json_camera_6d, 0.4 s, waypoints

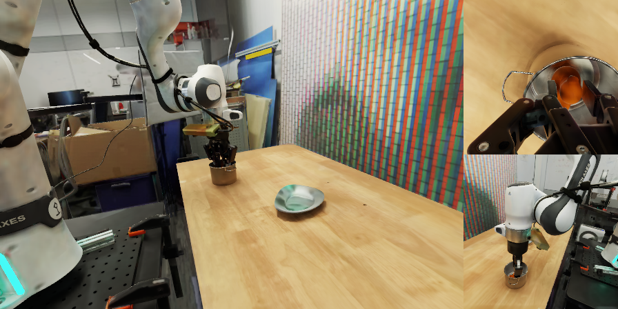R -32 52 867, 11 95 28, -78 -9 62, 29. Camera 334, -10 -96 -28
{"arm": {"position": [-0.032, 0.052, 0.867], "rotation": [-0.617, 0.287, -0.733, -0.779, -0.093, 0.619], "gripper": 0.029}}

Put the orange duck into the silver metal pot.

{"arm": {"position": [-0.035, 0.035, 0.861], "rotation": [-0.619, 0.276, -0.735, -0.778, -0.093, 0.621], "gripper": 0.036}}
